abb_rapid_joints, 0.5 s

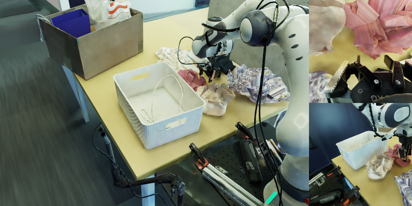R joints -13 48 -2 -88 -1 142 69, 705 -182 59, 8 -5 -100, 99 15 7, 67. Camera -217 604 878, 68 -35 -65, -46 -89 0
MoveAbsJ [-12.6,48.1,-1.7,-88.5,-1.5,142.1,68.9], vmax, fine, tool0;
g_MoveTo 66.9;

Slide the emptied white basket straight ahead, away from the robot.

MoveAbsJ [-13.2,46.4,-1.4,-90.5,0.5,142.8,67.4], vmax, fine, tool0;
g_MoveTo 79.2;
